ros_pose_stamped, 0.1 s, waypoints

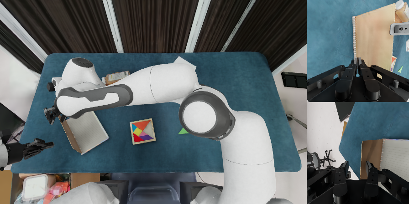R 332 437 154, -41 55 -73, 44 -58 -69, 39. L 225 466 124, 36 -48 -80, 45 -67 59, 2. Camera 123 11 856, 40 0 -92, 2 -100 0
right_pose: {position: {x: 0.3320, y: 0.4375, z: 0.1544}, orientation: {x: -0.881, y: -0.297, z: 0.115, w: 0.350}}
right_gripper: {position: 0.0390}
left_pose: {position: {x: 0.2248, y: 0.4656, z: 0.1236}, orientation: {x: 0.907, y: 0.282, z: 0.105, w: 0.295}}
left_gripper: {position: 0.0017}

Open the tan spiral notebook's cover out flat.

right_pose: {position: {x: 0.3139, y: 0.4763, z: 0.1484}, orientation: {x: -0.889, y: -0.288, z: 0.112, w: 0.338}}
right_gripper: {position: 0.0387}
left_pose: {position: {x: 0.2198, y: 0.4639, z: 0.1234}, orientation: {x: 0.909, y: 0.287, z: 0.089, w: 0.288}}
left_gripper: {position: 0.0002}
